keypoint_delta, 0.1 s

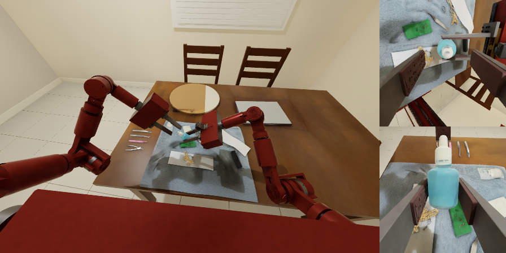R -14 491 363, -81 58 8, 10 0 100, 34. L -68 440 369, 70 71 -6, 71 -70 -6, 57. Base. Head 6 49. Camera 616, 0 75 66, 100 0 0

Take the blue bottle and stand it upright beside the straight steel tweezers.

R500500500503500534497500466 L514514500503497498497503499 B500500500 E500500
